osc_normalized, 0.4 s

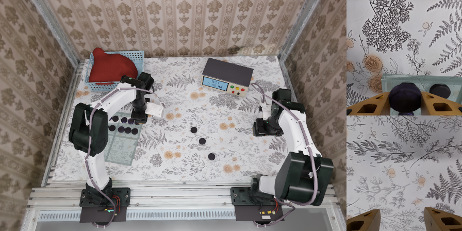R 234 -349 97, 15 -1 -99, 0 -100 1, 41. L 338 161 64, 4 0 -100, -99 13 -4, 28. Camera -156 -6 944, 49 3 -87, 0 -100 -4

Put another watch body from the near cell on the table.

[0.000, 0.000, 0.000, 0.000, 0.000, 0.000, 0.13, 0.060, -0.166, -0.224, 0.015, 0.009, -0.005, 0.62]
